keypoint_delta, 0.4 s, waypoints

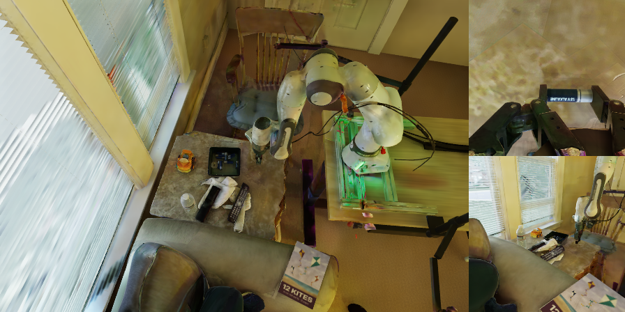R 128 1450 739, 1 100 -2, -9 -2 -100, 50. Camera 1494, 0 89 46, 100 0 0

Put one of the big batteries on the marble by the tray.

R499528503494499462502501542
